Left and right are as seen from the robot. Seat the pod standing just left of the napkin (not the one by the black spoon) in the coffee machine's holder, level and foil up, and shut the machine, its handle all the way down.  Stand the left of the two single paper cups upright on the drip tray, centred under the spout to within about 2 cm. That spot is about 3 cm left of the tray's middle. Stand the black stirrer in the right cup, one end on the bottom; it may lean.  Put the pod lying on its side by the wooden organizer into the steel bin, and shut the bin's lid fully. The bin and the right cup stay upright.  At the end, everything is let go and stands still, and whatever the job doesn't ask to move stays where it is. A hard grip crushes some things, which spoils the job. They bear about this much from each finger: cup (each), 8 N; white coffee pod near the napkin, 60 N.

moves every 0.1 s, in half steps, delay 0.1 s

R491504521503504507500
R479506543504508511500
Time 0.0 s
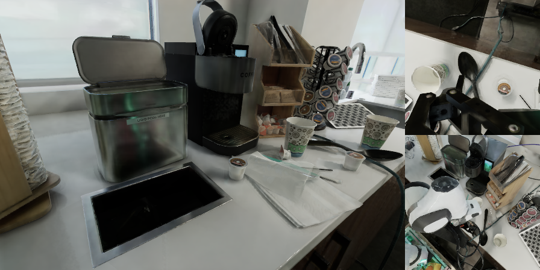C524 R638509358517598508435517426087e654436236

R466510569507512519500
R459512589508514524500
R459510591508516524500
R458510596508516524500
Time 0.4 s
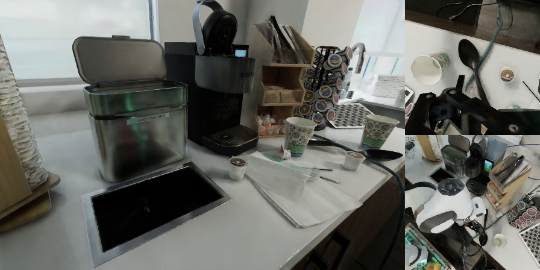C524 R635511365509599511431514429087e653435241

R456510598508518524500
R456508592508516524500
R459508589507516521500
R464506581507514519500
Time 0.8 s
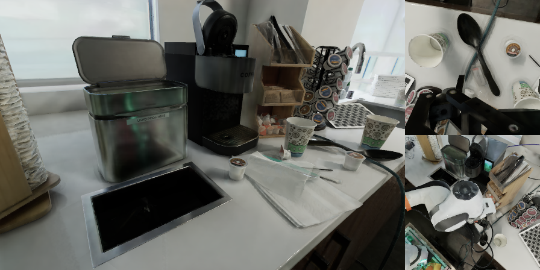C524 R629513377499599515425509435087e650432250

R468504574507514517500
R471502564506512515500
R477500553506510513500
R480498545504508511500
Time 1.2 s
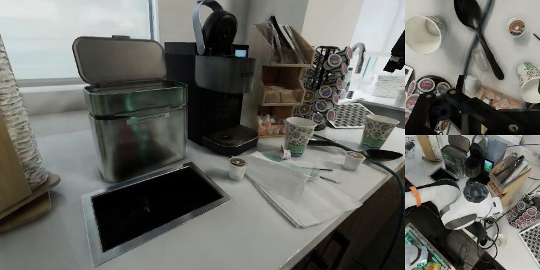C524 R625515386492598518421504439087e648431257

R484498538505506509500
R484496534503506509500
R485496532503506509500
R487498532503504509500
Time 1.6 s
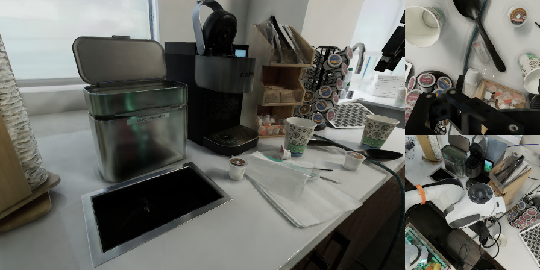C524 R623515390489597519419502441087e647431260

R487498532505504507500
R489498529503504505500
R490498523
R493496517
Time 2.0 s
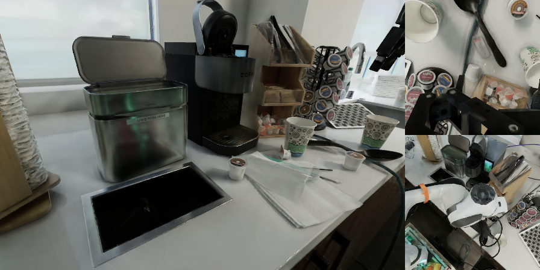C524 R622515392487597520418501443087e646431262

R493494515
R494494513
R494494511
R496496510
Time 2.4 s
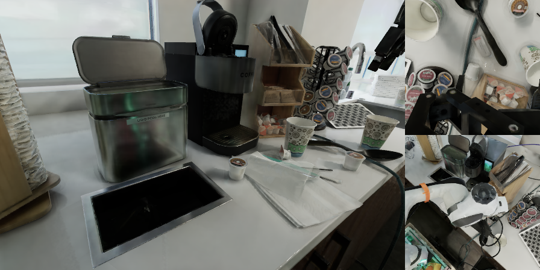C524 R622515393487597520418501443087e645431263

R497498508
R499500504
hold
hold
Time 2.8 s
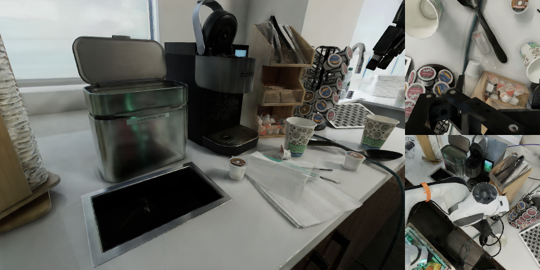C524 R621515394486597521417500444087e645431264

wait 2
R496526512505506507495
R494550525510512512495
R492578535512516514488
R492594537512518516492
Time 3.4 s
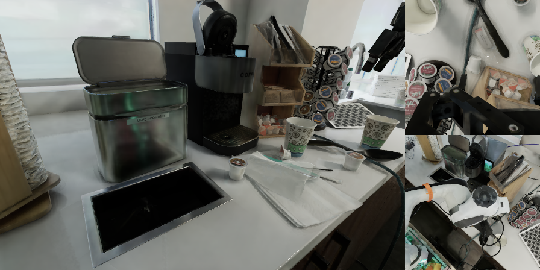C524 R620517397483595525415499447082e644431265

R492600537514518516493
R494572525511512510500
R496570524511510510492
R493570527512510512492
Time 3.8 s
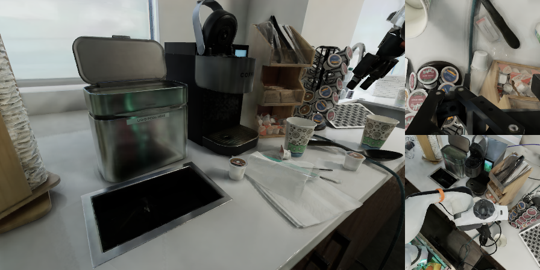C524 R619530403479592533410495456074e641431272

R491578533514512514493
R492590537512512512493
R489594541511512508493
R489588543509508506493
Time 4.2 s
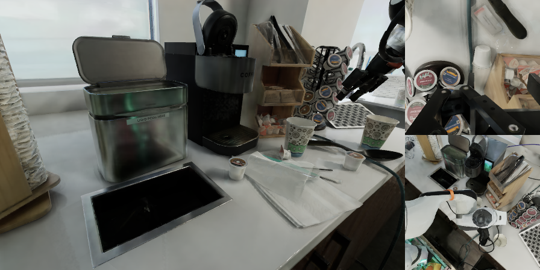C524 R617540409473588540407488464063e636433279

R484584548508506503500
R480580558508502501500
R481566554506500499500
R479562553505498497500
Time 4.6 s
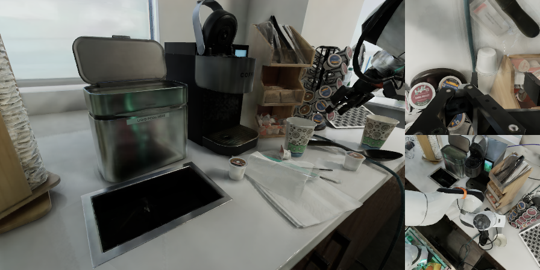C524 R615552414472585545406485469059e627436290

R482556550503496496500
R484548546503496496500
R487542540
R491528529
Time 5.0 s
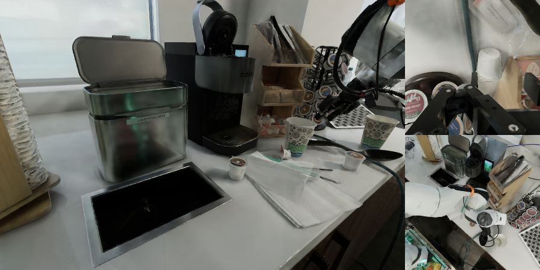C524 R611560420473585545406486470059e620441298

R494522523
R495518519
R495516517
R495516517
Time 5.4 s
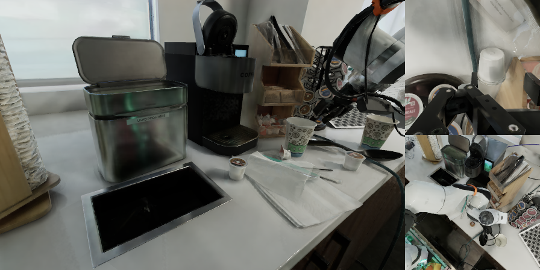C524 R610564423474585545406487470059e618444302

R493518515
R493518515
R493518515
R496512512
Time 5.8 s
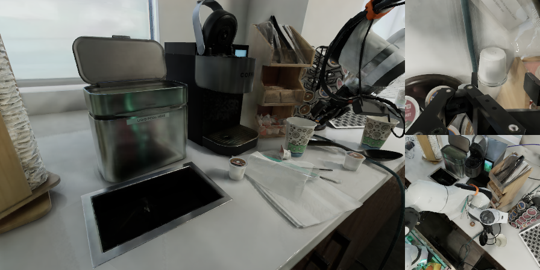C524 R609566425474585545406487470059e616446304

R499508508
R501504504
hold
hold
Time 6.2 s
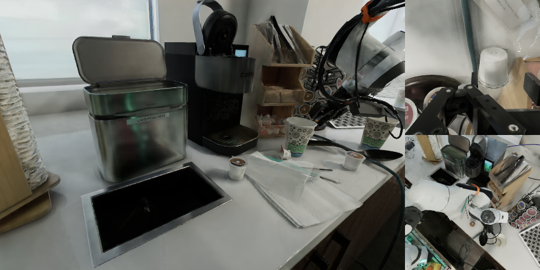C524 R608567426474585545406487470059e616447305

hold
hold
hold
hold
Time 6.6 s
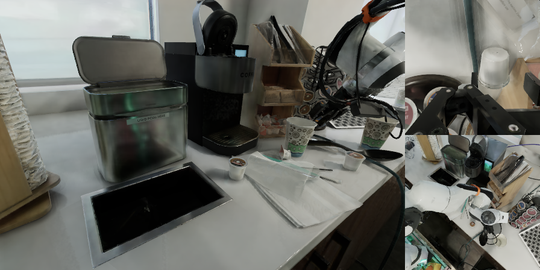C524 R609568426473585545406487468059e616447306

hold
hold
R495510505
R494524511
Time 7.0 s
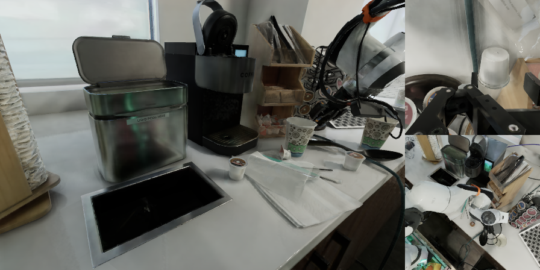C524 R608568426473585545406487467059e617447306

R496524512
R498532514
R499532516
R499532518
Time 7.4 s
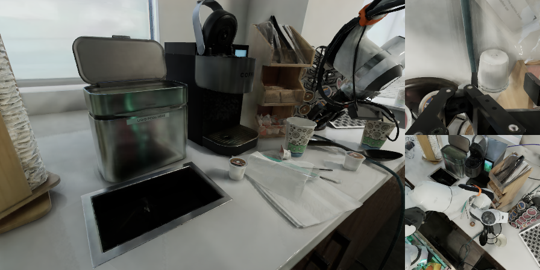C524 R607570427472585545406487467059e616449308

R499526516
R499524516
R500522514
R500522514
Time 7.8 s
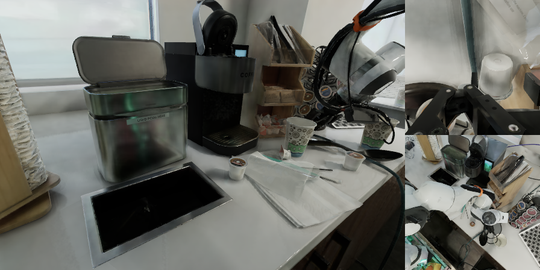C524 R607573429472585545406487467059e615451310

R500522514
R502520514
R502516511
R503510509
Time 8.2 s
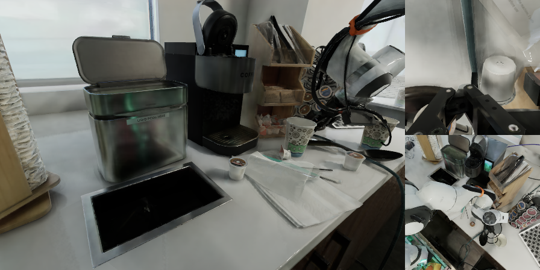C524 R606576430472585545406487467059e614452312

R503508507
R503504507
R501504504
R501504504
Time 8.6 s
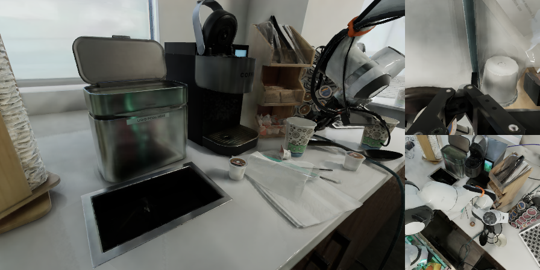C524 R606576430472585545406487467059e614453312

R502504502
hold
hold
hold
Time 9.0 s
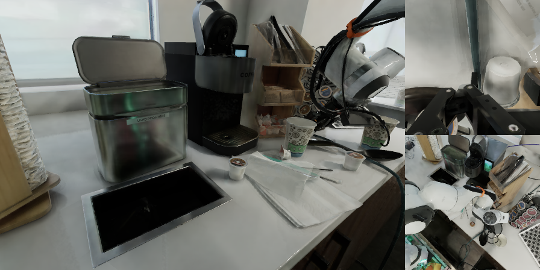C524 R607577431473585546406488467059e614454313

hold
hold
R500500500500500500460
R500500498500500500460
R500500498500500500460
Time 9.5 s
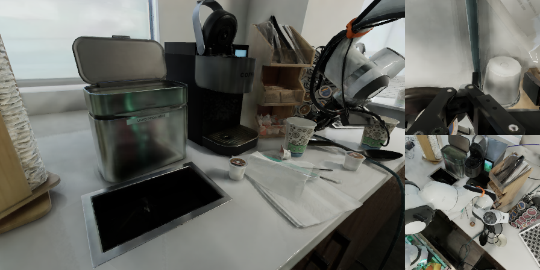C524 R607577431473585546406488467053e614454313

R500500498500500500460
R498500498500500502460
R498500498500500502460
R498500498500500500460
